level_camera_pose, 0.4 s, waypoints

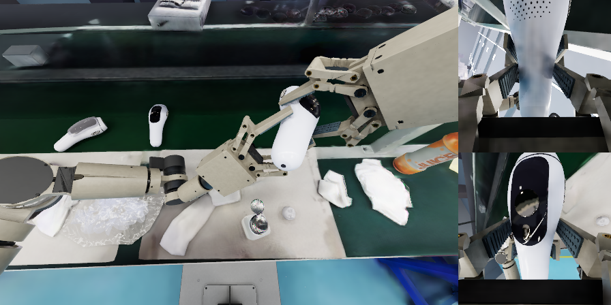R 110 200 166, -52 80 31, 65 60 -46, 64. L 99 188 134, 73 -65 20, -65 -59 47, 52. Base. Head 0 63. Camera 527, 0 89 45, 100 0 0
R527550292448580531565560454064 L525547284573435520435441547052 B500500500 E500500

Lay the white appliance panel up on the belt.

R528550291456584531569554452023 L525547283567429519430447549047 E500499
